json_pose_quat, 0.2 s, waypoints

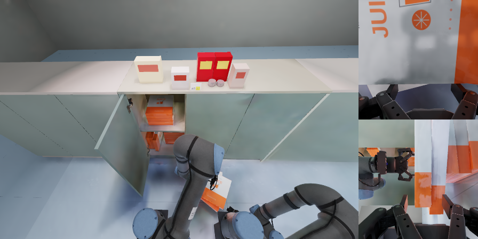R 131 -282 -332, 62 78 0, 1 0 -100, 62. L 330 -98 -333, 0 0 -100, -89 46 0, 88. Camera -55 53 876, 67 4 -75, 3 -100 -3
{"right": {"position": [0.131, -0.282, -0.332], "rotation": [0.668, -0.667, 0.231, -0.234], "gripper": 0.062}, "left": {"position": [0.330, -0.098, -0.333], "rotation": [0.001, -0.519, 0.855, 0.000], "gripper": 0.088}}

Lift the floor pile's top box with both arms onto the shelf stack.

{"right": {"position": [0.148, -0.259, -0.333], "rotation": [0.668, -0.667, 0.233, -0.233], "gripper": 0.054}, "left": {"position": [0.313, -0.118, -0.331], "rotation": [0.000, -0.536, 0.844, 0.001]}}
